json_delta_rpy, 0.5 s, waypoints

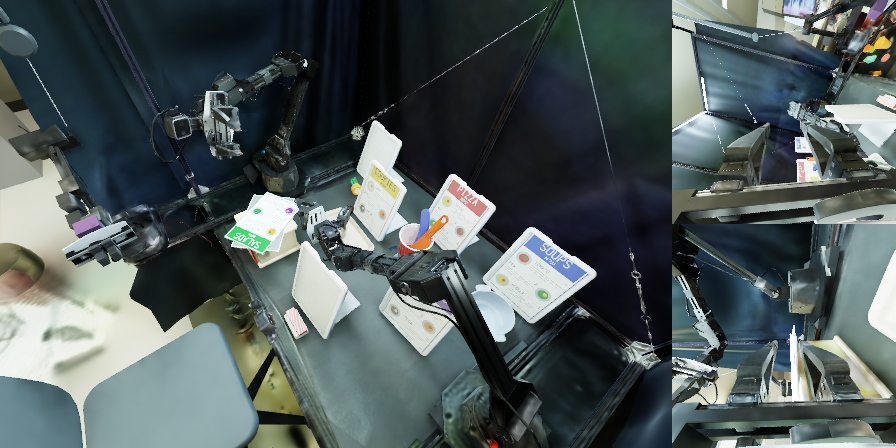R -47 238 126, 4 100 1, -1 1 -100, 29. L -174 222 417, -4 -99 13, -27 -11 -96, 46. Camera -306 -332 772, 37 53 -77, 82 -58 0

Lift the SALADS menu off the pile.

{"right": {"position": {"x": 2.2, "y": 1.2, "z": -11.3}, "rotation": {"roll": -0.8, "pitch": -0.5, "yaw": -0.6}, "grip": 0.45}, "left": {"position": {"x": 0.0, "y": 0.5, "z": -0.1}, "rotation": {"roll": 0.4, "pitch": -0.4, "yaw": -0.5}, "grip": 0.75}}
